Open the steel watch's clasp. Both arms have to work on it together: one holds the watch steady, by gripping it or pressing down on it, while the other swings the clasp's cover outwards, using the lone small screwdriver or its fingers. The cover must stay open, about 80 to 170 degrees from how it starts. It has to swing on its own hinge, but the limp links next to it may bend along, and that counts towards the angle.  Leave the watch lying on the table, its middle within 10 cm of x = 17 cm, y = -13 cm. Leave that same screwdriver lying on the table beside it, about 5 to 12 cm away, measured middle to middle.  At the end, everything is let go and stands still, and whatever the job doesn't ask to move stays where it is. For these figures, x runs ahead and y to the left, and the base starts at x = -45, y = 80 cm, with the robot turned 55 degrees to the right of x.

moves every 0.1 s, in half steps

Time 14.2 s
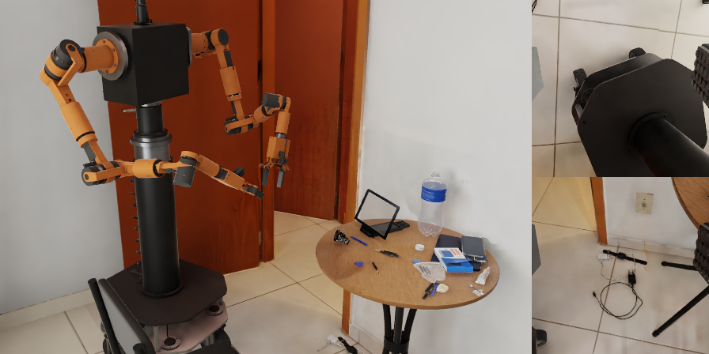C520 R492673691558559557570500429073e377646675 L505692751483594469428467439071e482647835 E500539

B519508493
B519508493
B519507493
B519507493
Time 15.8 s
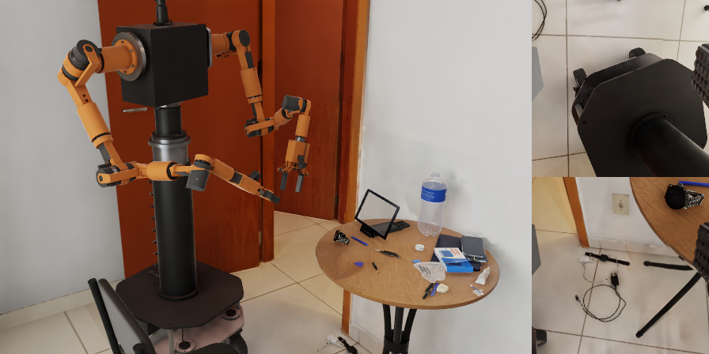C520 R506673680561559553566500425073e390646671 L523692739481594470425467443071e504647824 E500539

B519507493
B519507493
B518508493
B518508493
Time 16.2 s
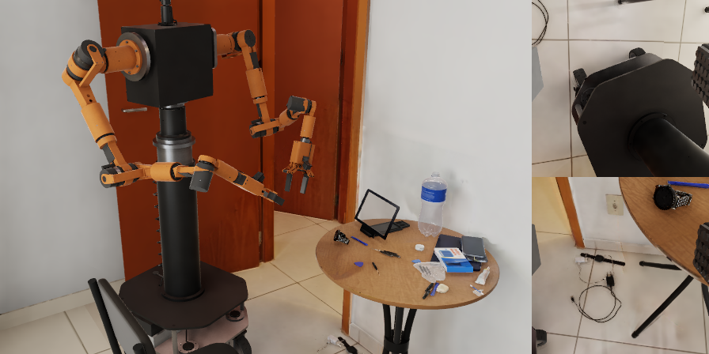C520 R509673678562559552565500424073e393646669 L527692736481594471424467444071e509647821 E500539

B518508493
B518507493
B519507493
B519507493
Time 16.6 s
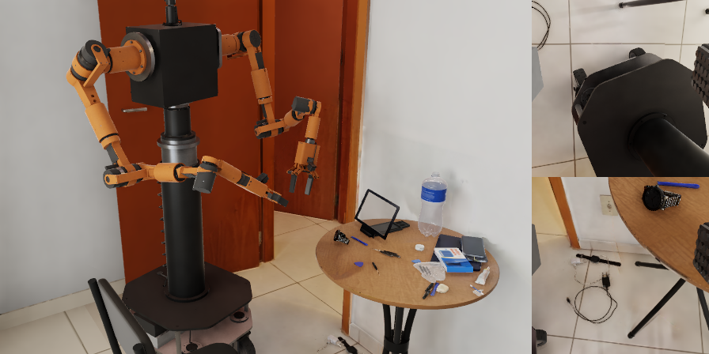C520 R513673675562559552564500423073e396646668 L531692733480594471423467445071e515647818 E500539

B519508493
B519508493
B518508493
B518507493
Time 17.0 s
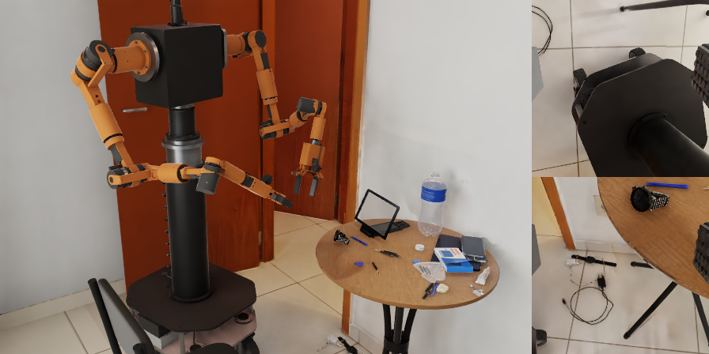C520 R516673672563559551563500422073e400646667 L535692730480594471422467446071e520647815 E500539

B518507493
B518507493
B519508493
B519508493
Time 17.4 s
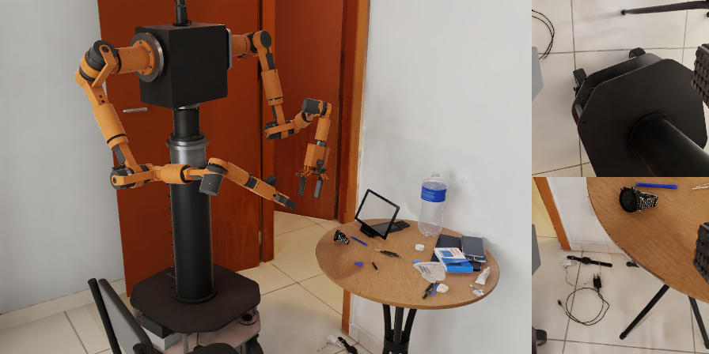C520 R519673669564559550562500421073e403646666 L539692726480594472422467447071e525647812 E500539

B519508492
B519507493
B518507493
B518507493
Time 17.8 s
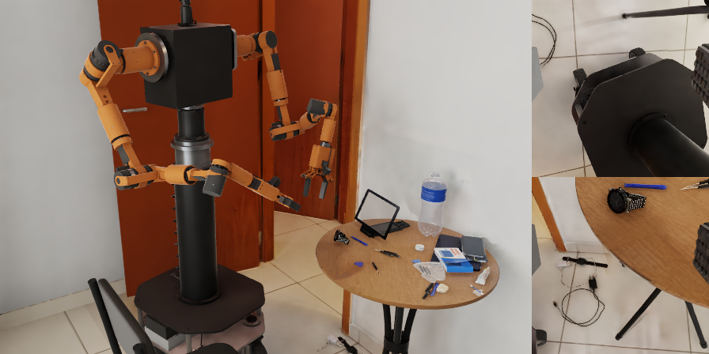C520 R522673666565559549561500420073e406646664 L544692723479594472421467449071e531647809 E500539

B518507493
B518508493
B518508493
B519508493
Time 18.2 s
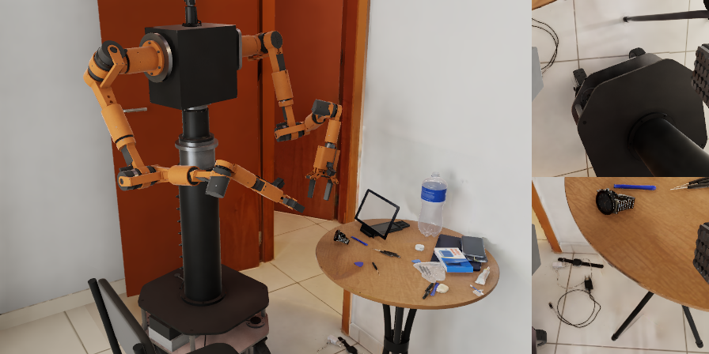C520 R526673663565559548559500420073e409646663 L547692720479594472420467450071e536647806 E500539

B519507493
B519507493
B519507492
B518507492
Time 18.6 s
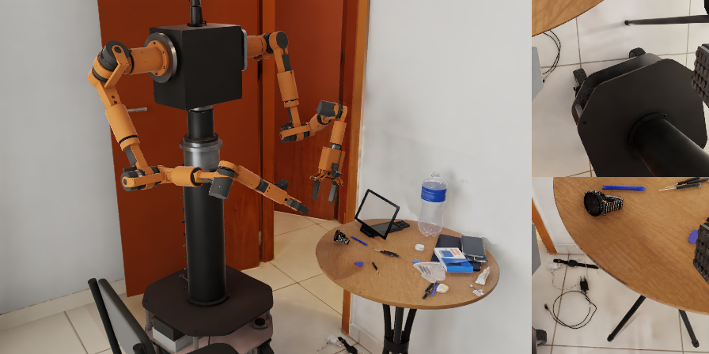C520 R529673660566559547558500419073e412646661 L551692716478594472419467451071e541647803 E500539

B518507493
B518507493
B519507493
B519507493
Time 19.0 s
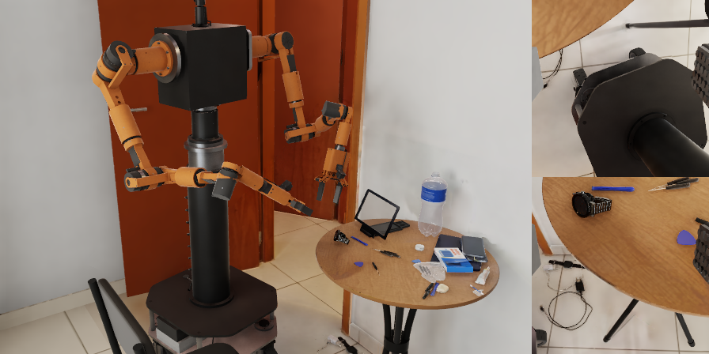C520 R532673657567559546557500418073e415646660 L555692713478594473419467452071e546647800 E500539

B519507493
B519507493
B519507493
B519507493
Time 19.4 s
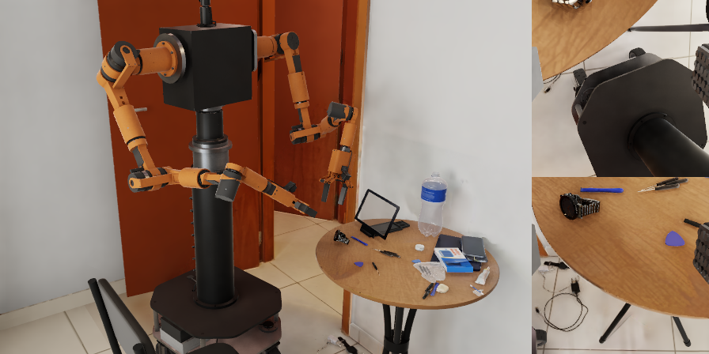C520 R535673654567559545556500417073e419646659 L559692710478594473418467453071e551647796 E500539

B519506493
B519506493
B519506493
B519506493
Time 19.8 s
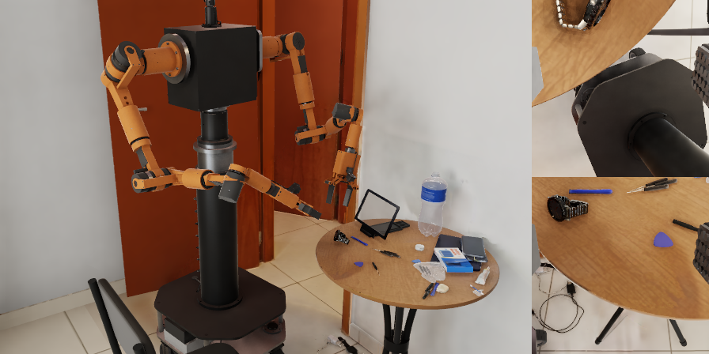C520 R538673650568559544555500416073e422646657 L563692706477594473417467454071e556647793 E500539

B519506493
B519506492
B519506492
B519506493
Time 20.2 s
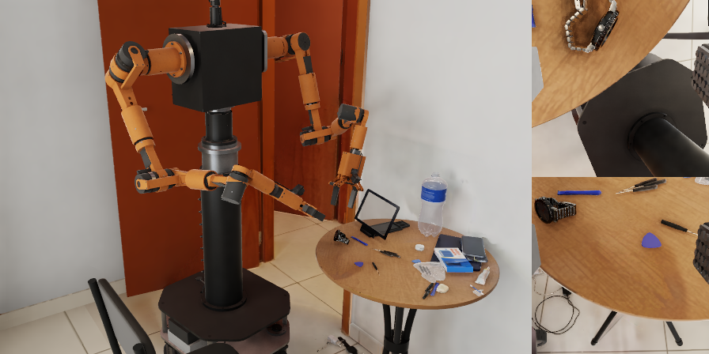C520 R541673647569559543553500415073e425646655 L567692702477594474417467456071e561647789 E500539

B519506493
B519506493
B519506493
B519506493
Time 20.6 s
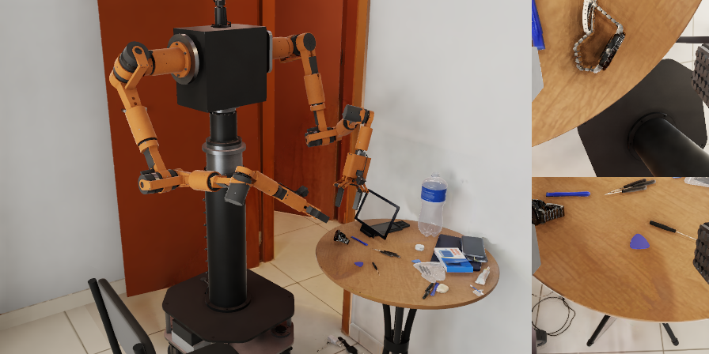C520 R544673644569559542552500415073e428646654 L571692699476594474416467457071e566647786 E500539

B514504495
B509502497
B505501498
hold
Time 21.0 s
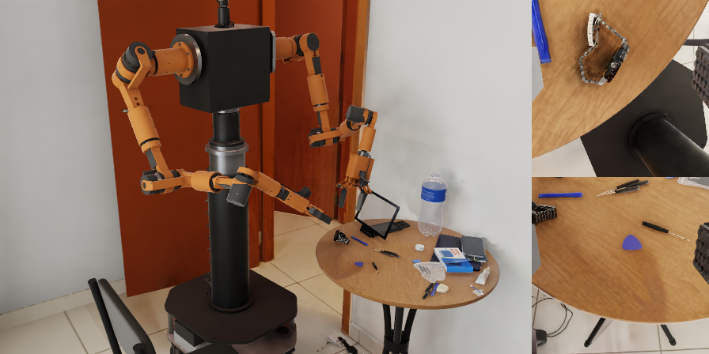C520 R545673642569559542552500414073e429646653 L572692697476594474416467457071e569647784 E500539

hold
hold
hold
R500500500500500500466 L494510503500512500460
R500500500500500500467 L490522505500524500460
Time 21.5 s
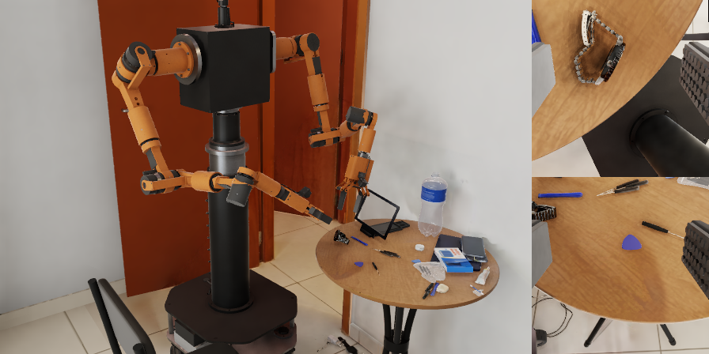C520 R545673642569559542552500414054e429646653 L571694697474593476413466463052e569647784 E500539

R500500500500500500476 L492520503500522500465
R500500500500500500495 L492518503500522500485
L489522503500526500500
L492520503501520501500
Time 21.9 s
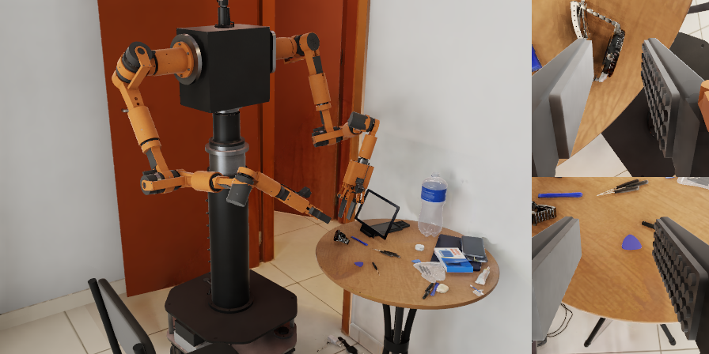C520 R545673642569559542552500414038e429646653 L569698698470594481408466478025e572645783 E500539

L493518502500520500500
L492520503500524500500
L492520503500520500500
L493518502500520500500
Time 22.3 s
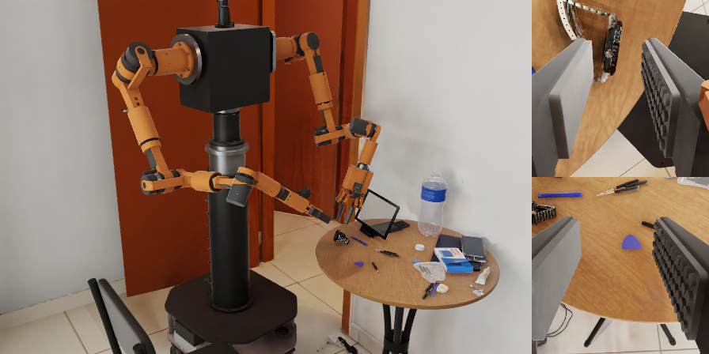C520 R545673642569559542552500414038e429646653 L567702698468594486406466494025e574644782 E500539

L493518502500520500500
L493516502500518500500
L493512502500514500500
L494512500500506500500
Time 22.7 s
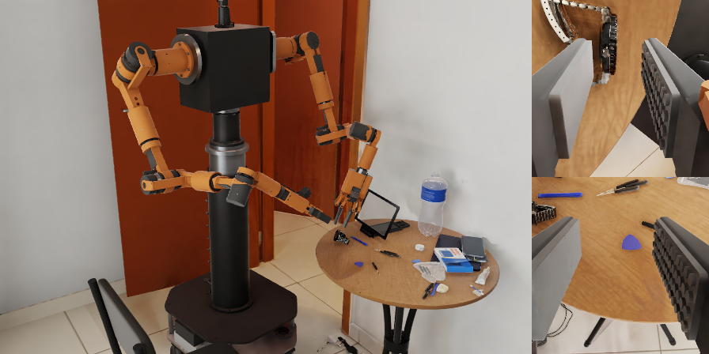C520 R545673642569559542552500414038e429646653 L566706698466594490406467504025e576643781 E500539

L496512499
L496512499
L497510500
L497510500
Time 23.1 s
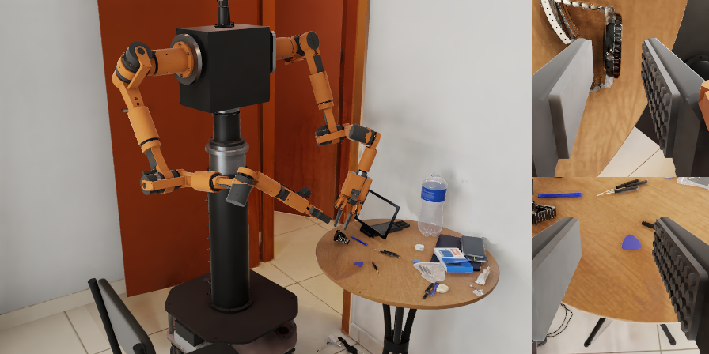C520 R545673642569559542552500414038e429646653 L566708698467594490406467504025e575643781 E500539

L497508500
L497506500
L497506500
L497508500
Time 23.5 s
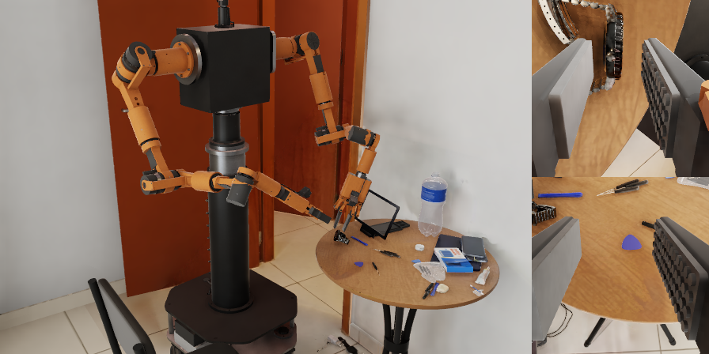C520 R545673642569559542552500414038e429646653 L565709699467594490406467504025e575643781 E500539

L497508497
L497508497
L497506500
L497506500
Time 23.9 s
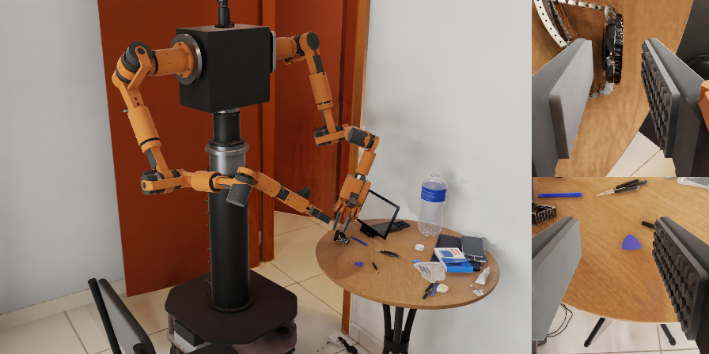C520 R545673642569559542552500414038e429646653 L565711698467594490406467504025e574644781 E500539

L497508500
L499508499
L497508497
L499504499
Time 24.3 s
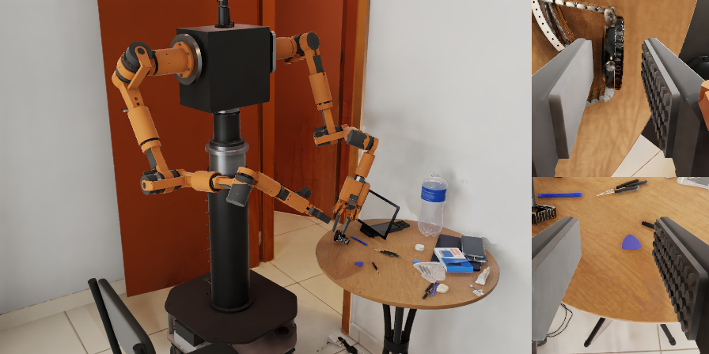C520 R545673642569559542552500414038e429646653 L564712698467594490406467504025e574644781 E500539

L500502500
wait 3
L500500500500502500494
L500500500500502500494
L500500500500500500489
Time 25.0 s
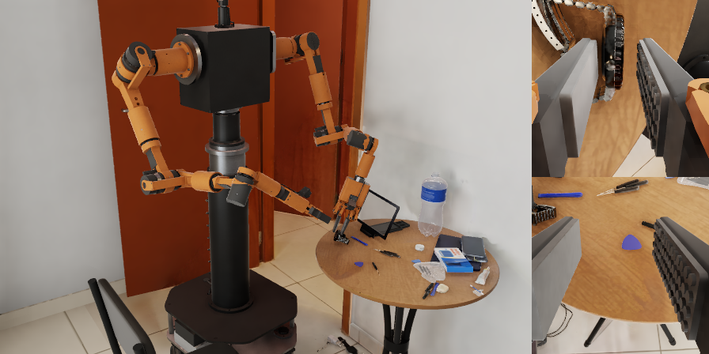C520 R545673642569559542552500414038e429646653 L564713698467594490406467505019e574644781 E500539

L500500500500500500489
L500500500500500500490
L500500500500500500493
L500500500500500500494
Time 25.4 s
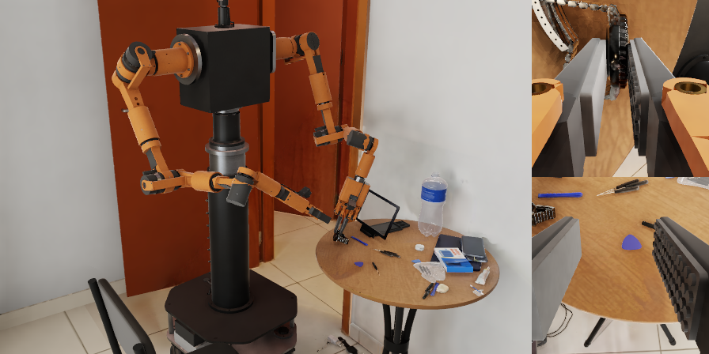C520 R545673642569559542552500414038e429646653 L564713698467594490406467505010e574644781 E500539

L500500500500500500495
L500500500500500500495
L499488499499500501504
L497476494
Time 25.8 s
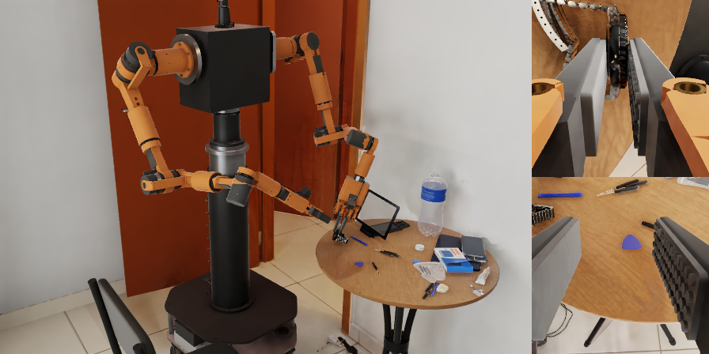C520 R545673642569559542552500414038e429646653 L563711698466593490406466506010e574644781 E500539

L498474493
L501472493499500501500
L500474494
L498478490
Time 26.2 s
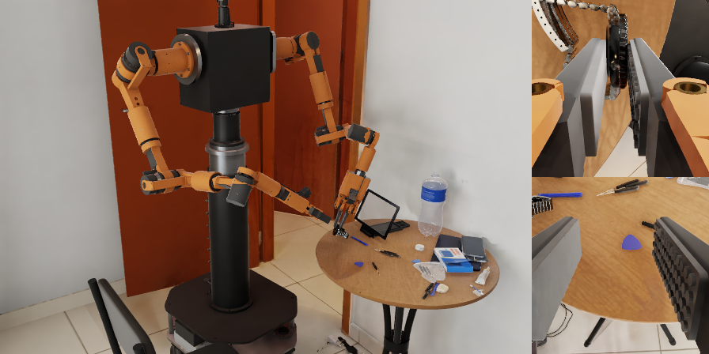C520 R545673642569559542552500414038e429646653 L563706697465593489406466506010e575643780 E500539

L498478485499500501500
L495476482
L497478483497500503500
L498478482
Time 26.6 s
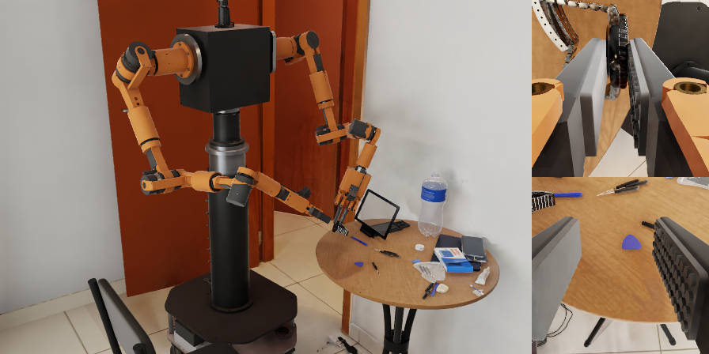C520 R545673642569559542552500414038e429646653 L563701693464592488407464506010e575641777 E500539

L498486490
L498492490
L497494489
L498494487499498501500
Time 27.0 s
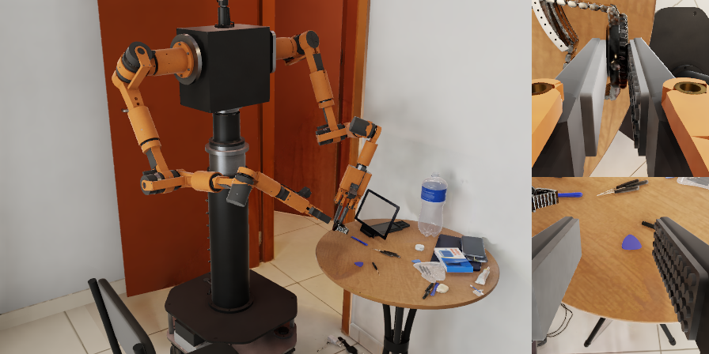C520 R545673642569559542552500414038e429646653 L562699691464592487407464506010e575640774 E500539

L498494487
L498494490
L498494490
L498496490
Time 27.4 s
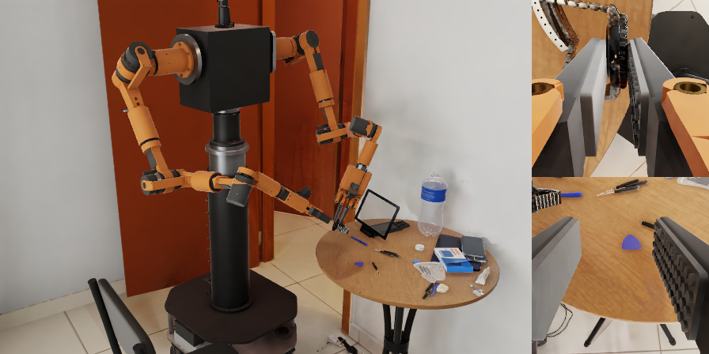C520 R545673642569559542552500414038e429646653 L562698689463592487407464506010e575639773 E500539

L498496493
L498496493
L498496493
L498496493499500501500
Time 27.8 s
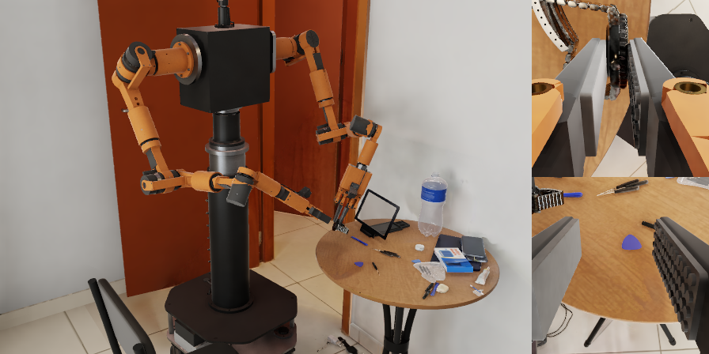C520 R545673642569559542552500414038e429646653 L562697687463592487407463506010e575639771 E500539

L498496493
L498496493
L500496492
L500496492
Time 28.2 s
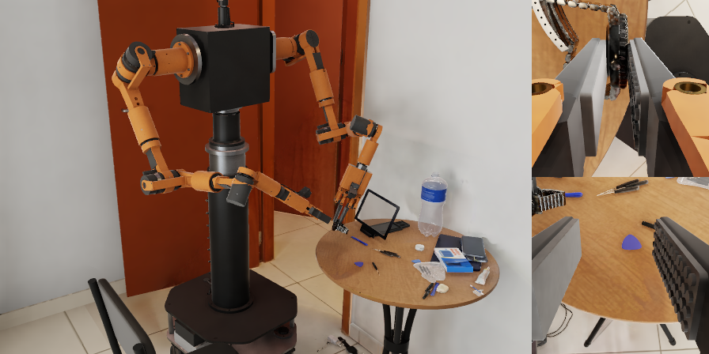C520 R545673642569559542552500414038e429646653 L561697686463592487407463506010e575638770 E500539

L498496493
L498496493
L500498497483542495500
L500498500466582490500
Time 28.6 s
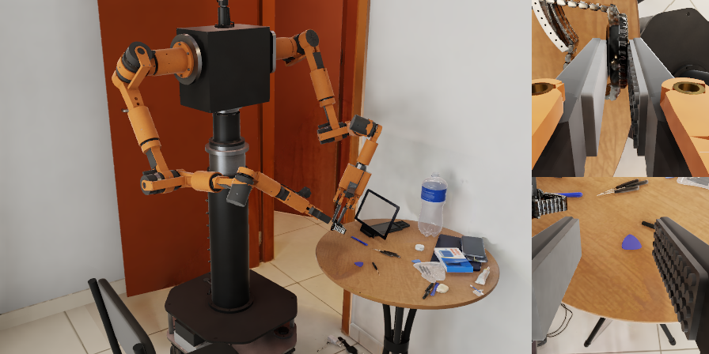C520 R545673642569559542552500414038e429646653 L560696684462591486411467531010e577636769 E500539

L503500500463590487500
L503500500463590487500
L501500501463590487500
L501500501461590486500
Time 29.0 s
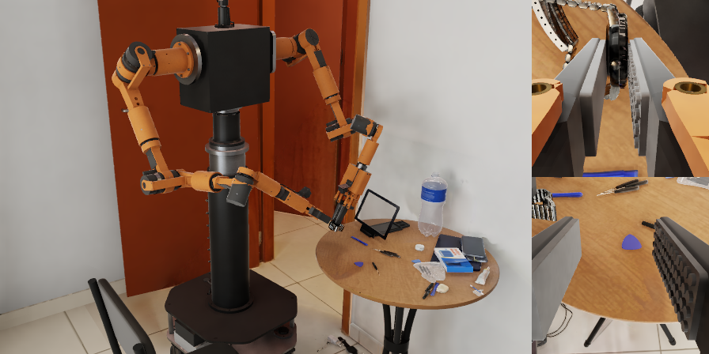C520 R545673642569559542552500414038e429646653 L560696684461591486453493588011e585632771 E500539

L500500500461590486500
L503500500461590486500
L503500500463590487500
L501500501464590486500
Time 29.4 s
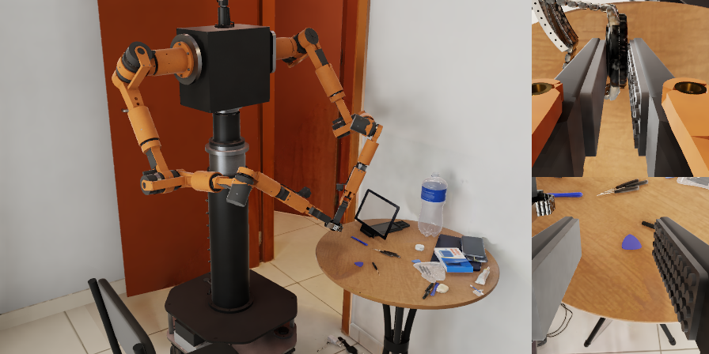C520 R545673642569559542552500414038e429646653 L560696684461591486523524595011e591628772 E500539

L500498500463590484500
L501498499461592486500
L503500500463592487500
L501500501463590487500e506496500
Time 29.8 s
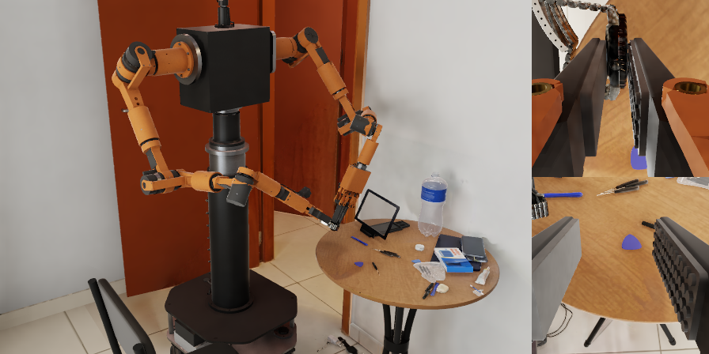C520 R545673642569559542552500414038e429646653 L560696684462591486579540546011e595625772 E500539

L500500500480548492500e497504500
L500500500496508499500
hold
hold
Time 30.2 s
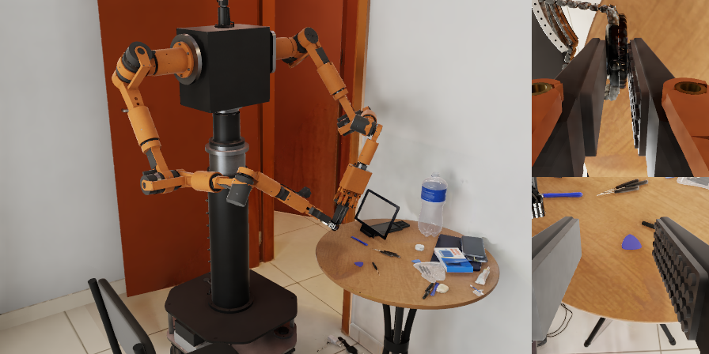C520 R545673642569559542552500414038e429646653 L561696684462592486585540533011e595625773 E500539

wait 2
R500500503503500503500e501500499
R502504513510504504500e501500499
R505508524519508506500e500502503
R506516538529510513500e502502504
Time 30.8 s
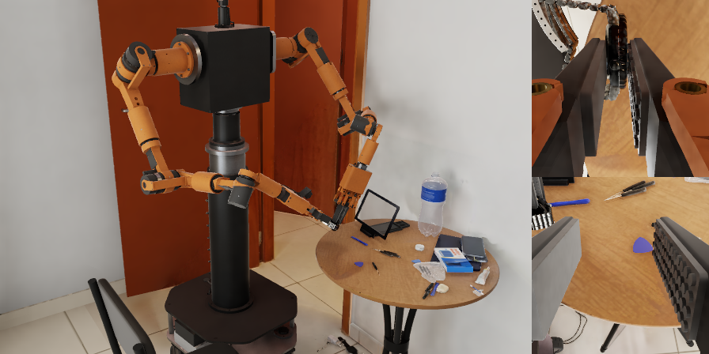C520 R546674645569557545548511413038e429646653 L561696684462591486585540533011e595625773 E500539

R506518546536512517500e503502503
R506520555543514521500e500502506
R505524559549518524500e502504507
R505524559551520528500e499504510
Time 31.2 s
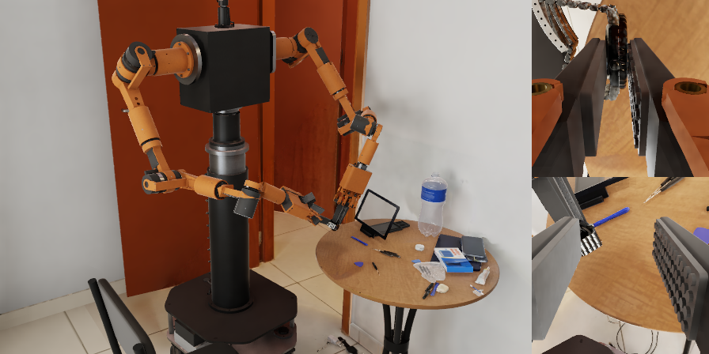C520 R547679657566551555532547418038e430647654 L561696684462591486585540533011e595625773 E500539

R504526564552520532500e502504507
R502528562554520533500e500504508
R501528558554520536500e502504507
R499526554552520538500e502504507
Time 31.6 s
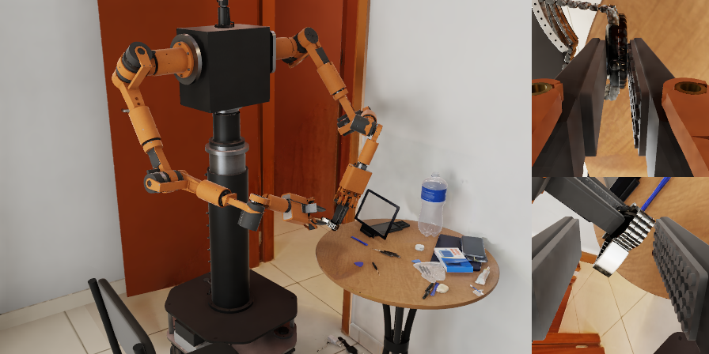C520 R548685670563544564503581442038e430647656 L561696684462591486585540533011e595625773 E500539

R498526547549520535500e500504508
R497526541545518534500e499504507
R496526537541516532500e500502506
R497520530535514530500e500502506
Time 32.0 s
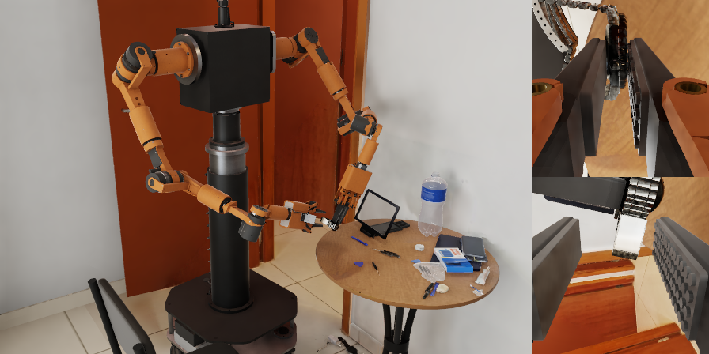C520 R547690678561538569474593472038e430648658 L561696684462591486585540533011e595625773 E500539

R498516523528512526500e502502504
R498512514519508518500e500502503
R497508509510504510500e499502501
R500504503504502504500e499500501
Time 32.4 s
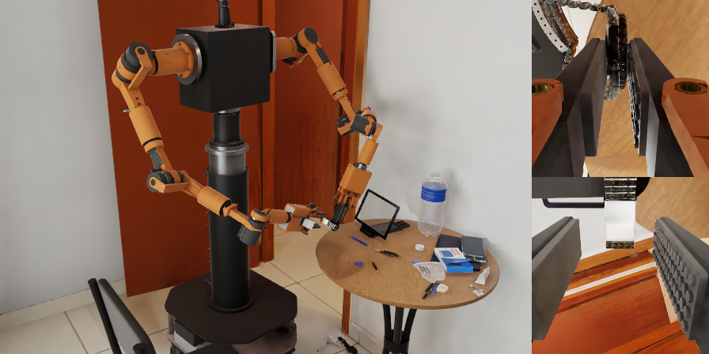C520 R547693681561536571463592485038e430648658 L561696684462591486585540533011e595625773 E500539

hold
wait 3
R507502507
R515506514
R519508518
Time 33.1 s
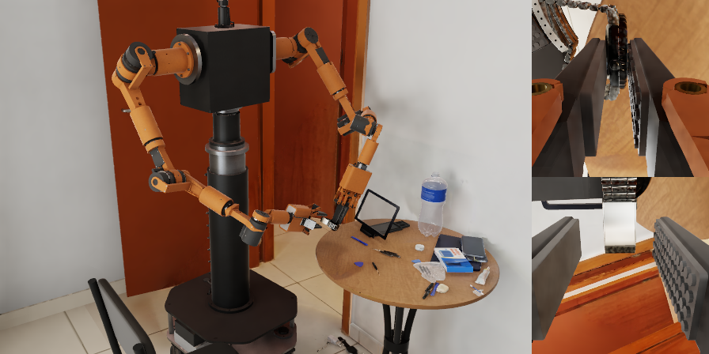C520 R548694683561536571462591487038e431648659 L561696684462591486585540533011e595625773 E500539

R518510519
R518510519
R512506514
R505502507501500499495
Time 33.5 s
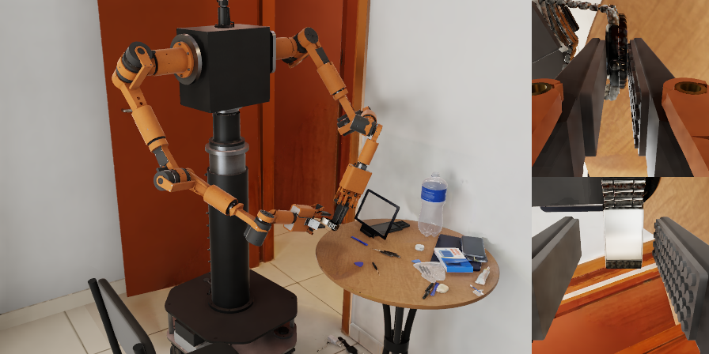C520 R551695686561536571462592487037e434647661 L560696684462591486585540533011e595625773 E500539

R501500501500500500495
R500500500501500501493
R500500500500500500493
R500500500500500500493
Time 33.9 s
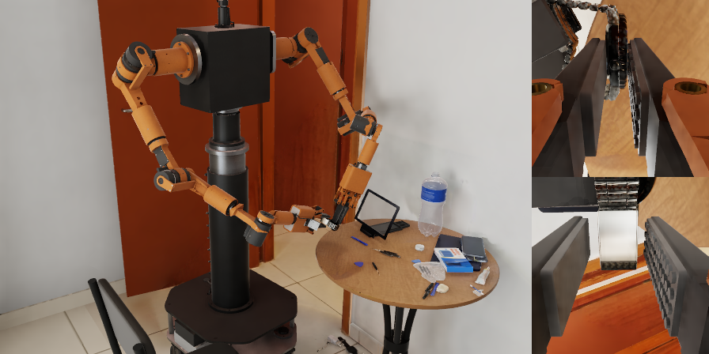C520 R551695686561536571462592487027e434647661 L560696684462591486585540533011e595625773 E500539

R500500500500500500493
R500500500500500500493
R500500500500500500493
R500500500500500500493
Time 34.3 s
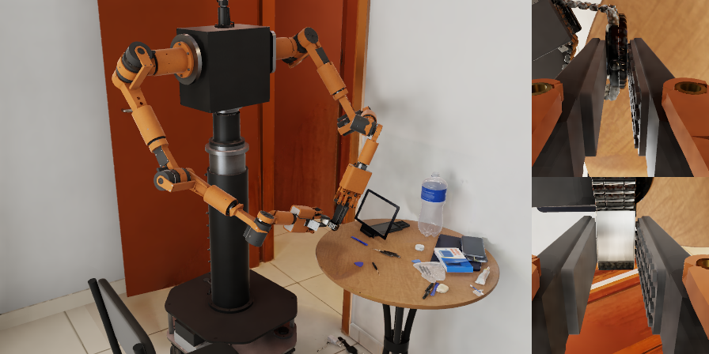C520 R551696686561536571462591486019e434647661 L561696684462591486585540533011e595625773 E500539

R500500500500500500493
R500500500500500500495
R500500500500500500495
R499500499494516497507
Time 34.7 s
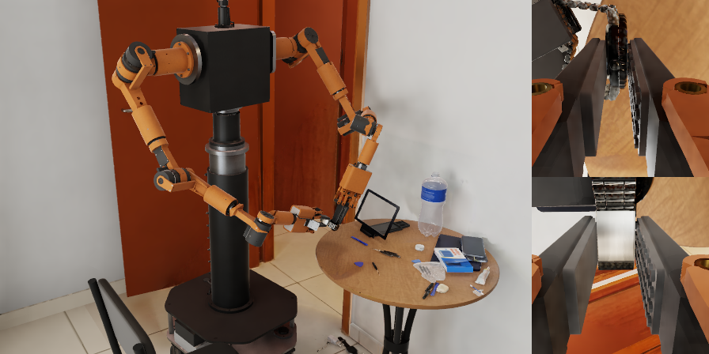C520 R552696686563537569462591486019e432648663 L561696684462591486585540533011e595625773 E500539

R497498494487532496500
R491500497486536495500
R493500499486536495500
R493502499486536495500
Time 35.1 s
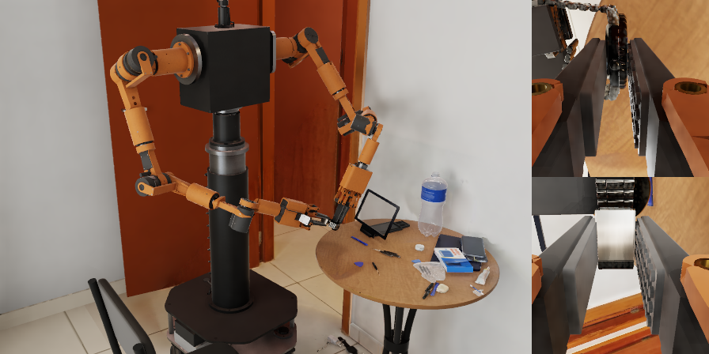C520 R551695685579540546462591485019e415656676 L561695684462591486585541533011e595625773 E500539

R493500499486536495500
R493498499486536495500
R493502499487536496500
R493500502486536495500
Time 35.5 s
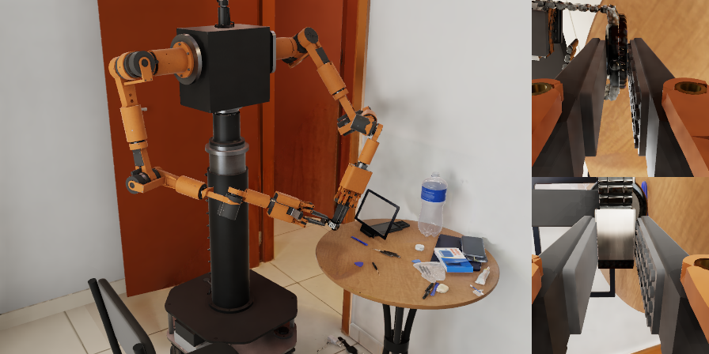C520 R550695684590540518462591485019e403658695 L561695684462591486585541533011e595625773 E500539

R493498502486536495500
R493498502487536496500
R493498502488536495500
R493498502487536493500
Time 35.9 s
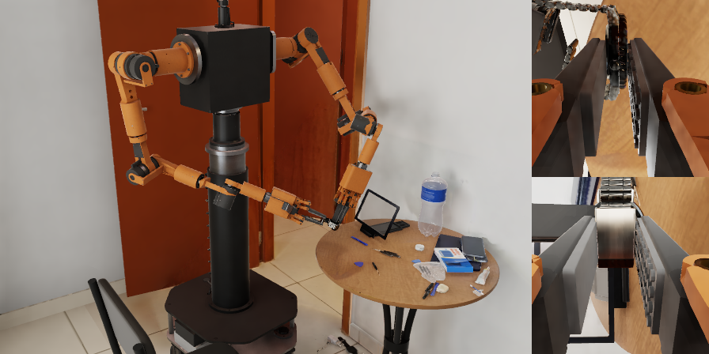C520 R549694683592537489462591485019e399654715 L560695684462591486585541533011e595625773 E500539

R494498503487536493500
R496500504494520497514
R499500504500506500511
R500500500500500500508
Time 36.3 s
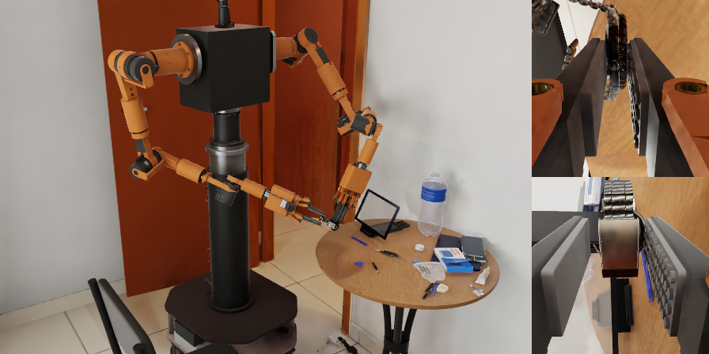C520 R549694684591534476462592488028e399651723 L560695684462591486585541533011e595625773 E500539

hold
hold
hold
R500500500506484503507
R500500500512470505507
